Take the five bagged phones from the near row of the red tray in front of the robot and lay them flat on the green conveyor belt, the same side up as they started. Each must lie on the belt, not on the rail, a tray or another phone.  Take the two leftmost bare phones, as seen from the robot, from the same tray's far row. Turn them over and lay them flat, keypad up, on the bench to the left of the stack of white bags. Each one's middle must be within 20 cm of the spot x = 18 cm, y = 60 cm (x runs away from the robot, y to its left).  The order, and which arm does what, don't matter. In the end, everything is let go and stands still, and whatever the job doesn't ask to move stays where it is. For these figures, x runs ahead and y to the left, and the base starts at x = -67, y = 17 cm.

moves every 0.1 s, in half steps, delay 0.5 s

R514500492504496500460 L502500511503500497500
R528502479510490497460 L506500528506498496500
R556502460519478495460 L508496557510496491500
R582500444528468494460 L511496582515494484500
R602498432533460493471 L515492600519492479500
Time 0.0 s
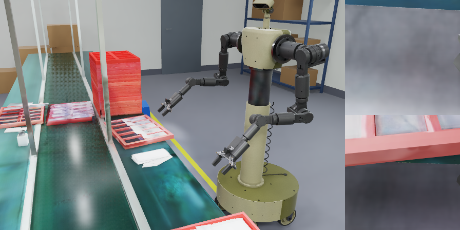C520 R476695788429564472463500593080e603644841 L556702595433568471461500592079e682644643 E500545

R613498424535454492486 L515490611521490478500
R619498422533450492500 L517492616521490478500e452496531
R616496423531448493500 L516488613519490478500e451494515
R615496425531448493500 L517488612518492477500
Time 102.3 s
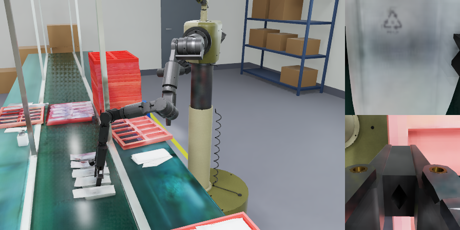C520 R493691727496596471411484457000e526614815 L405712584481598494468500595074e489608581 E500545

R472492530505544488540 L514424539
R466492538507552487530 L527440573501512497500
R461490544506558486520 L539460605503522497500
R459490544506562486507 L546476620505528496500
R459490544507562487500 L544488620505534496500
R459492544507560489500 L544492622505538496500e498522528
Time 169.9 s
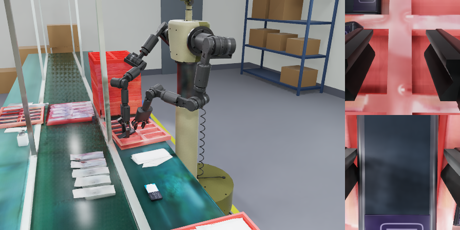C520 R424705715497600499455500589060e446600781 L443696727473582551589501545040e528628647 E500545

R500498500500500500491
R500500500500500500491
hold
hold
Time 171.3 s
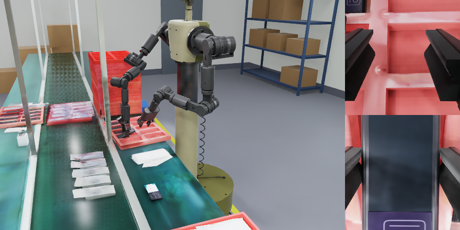C520 R424704715497600498455500589054e446600782 L454689722470573562590501543040e543632635 E500545

R514436496496504499490 L525476424520504505500
R522430491494508498490 L524476426520504505500
R538446475482526490490 L522476425520502505500
R552462461470542483490 L524474426522502504500
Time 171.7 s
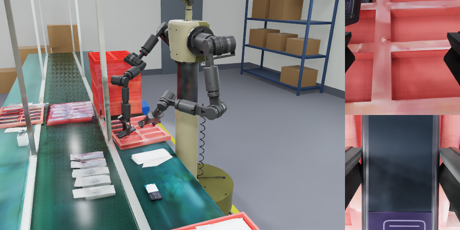C520 R425701716498600499455500589054e445601784 L459684707469561573592500539072e552629616 E500545

R559474459464552477490 L525474430522502504500
R562480458460556469490 L522474431520502505500
R562480458460560458490 L515488457516502503500
R562480456458562451490 L506504479514502503500
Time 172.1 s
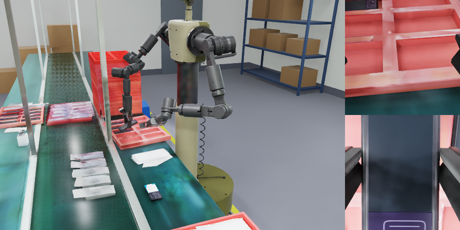C520 R429687714499600494461505592055e443602789 L464677691468548582593501536076e558622599 E500545

R562480456461560444490e601568555 L501508498510502501500
R564480457463558436490e614558543 L497506509506500500500
R564478457465552430490 L497502509
R562478458468544429490 L499498504
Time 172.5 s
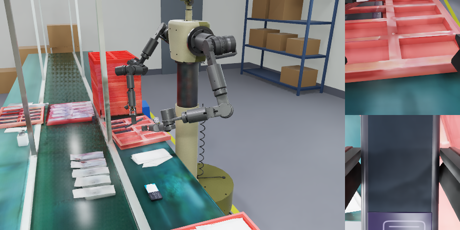C520 R442680704511593465505535594055e449614801 L469673675468534588594501534076e562618595 E500545

R549480464472536430490
R542484472476530432490
R528488480478522441490
R517492487482516449490
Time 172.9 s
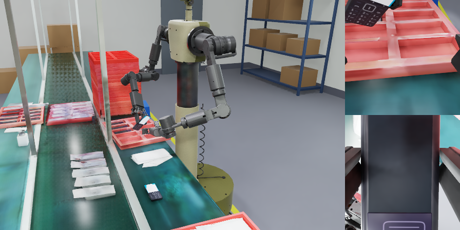C520 R455675693524569432561544566054e469626812 L469675674468528590594500533076e560620597 E500545

R506496494491508471490
R501496498498502493490
hold
hold
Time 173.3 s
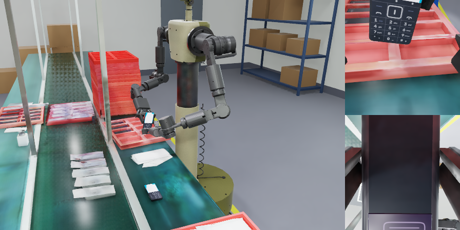C520 R465671686532538413591514539054e485630813 L469675674468528590594500533076e560620597 E500545

hold
hold
L498502506
L498504512
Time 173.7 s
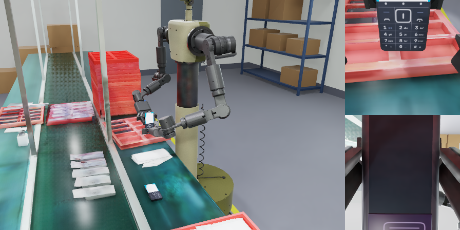C520 R466670685532527409594500534054e488630810 L469675674468528590594500533076e560620597 E500545

L493508525
L490510535
L487510542
L485512548
L488512540
L490510533
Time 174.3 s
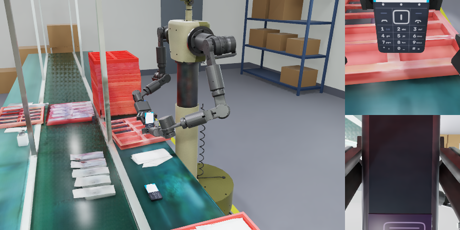C520 R466670685532527409594500534054e488630810 L469675676468528591594500533076e560621599 E500545

L494506523
L497502514
L498500506500500500491
L499500502500500500491
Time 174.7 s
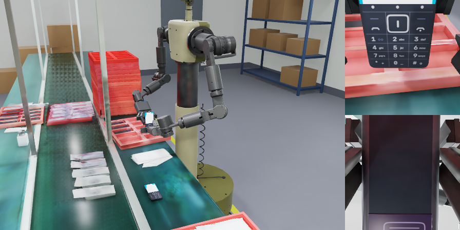C520 R466670685532527409594500534054e488630810 L466678685468528591594500533076e557623603 E500545

L498500499500498500483
L498500499500498500483
L500500500500500500483
L500500500500500500485
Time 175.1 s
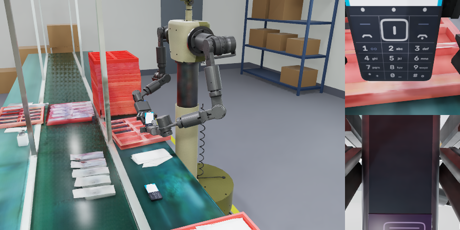C520 R466670685532527409594500534054e488630810 L465679690468528591594500533076e556625606 E500545

L500498500500500500491
L500498500500500500491
L500500500500500500491
hold
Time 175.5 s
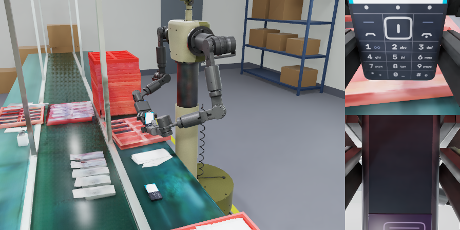C520 R466670685533527410594500534054e488630810 L464680689467528590594500534055e556625606 E500545

hold
hold
R500500500500500500518
R500500500500500500518
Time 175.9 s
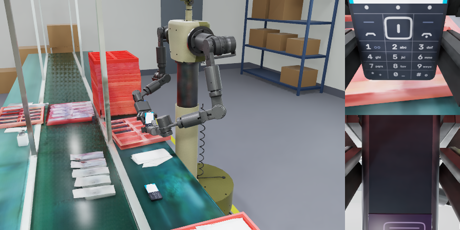C520 R466670685533527410594500534054e488630810 L464680689467528590594500534055e556625606 E500545

R500500500500500500515
R500500500500500500505
hold
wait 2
R496496511 L505496487
